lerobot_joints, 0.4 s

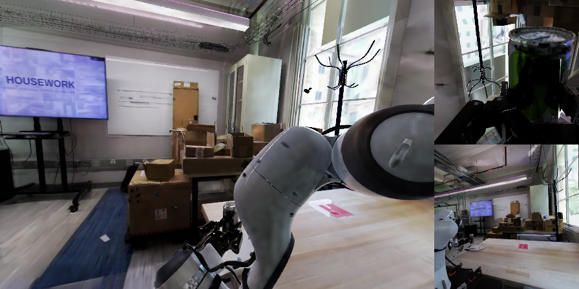R joints 39 70 18 -80 -99 64 144, 578 292 137, 63 -76 14, 77 64 -1, 54. Camera 68 525 488, 94 -31 -15, -31 -95 4
{"j1.pos": 38.8, "j2.pos": 69.8, "j3.pos": 18.4, "j4.pos": -79.6, "j5.pos": -99.0, "j6.pos": 64.3, "j7.pos": 144.0, "grip.pos": 62}

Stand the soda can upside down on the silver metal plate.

{"j1.pos": 39.2, "j2.pos": 72.3, "j3.pos": 18.3, "j4.pos": -77.2, "j5.pos": -99.5, "j6.pos": 64.7, "j7.pos": 144.6, "grip.pos": 17}
